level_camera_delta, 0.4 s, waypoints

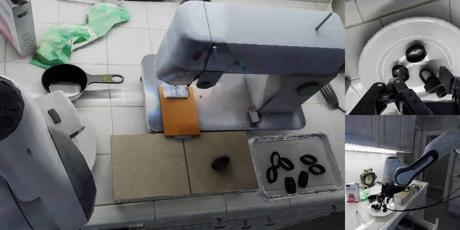R -95 640 204, 0 98 20, -99 -3 12, 54. Camera 709, 22 87 44, 97 -25 0

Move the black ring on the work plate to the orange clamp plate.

R608443502513480499500
